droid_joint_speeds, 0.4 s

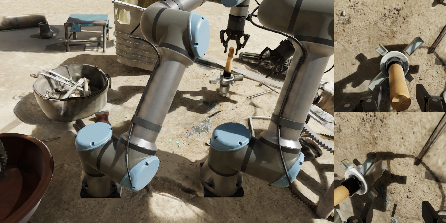R joints -119 -116 -85 -87 123 -1, 511 -482 170, 4 58 -81, -55 -67 -51, 68. L joints -124 -133 -43 -96 91 -4, 566 -333 247, -1 0 -100, -50 -86 1, 49. Camera -561 1 764, 79 -2 -62, -1 -100 1

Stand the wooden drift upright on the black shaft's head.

[0.00, 0.00, 0.00, 0.00, 0.00, 0.00, 0.23, 0.00, -0.01, 0.07, -0.07, 0.00, 0.00, 0.34]
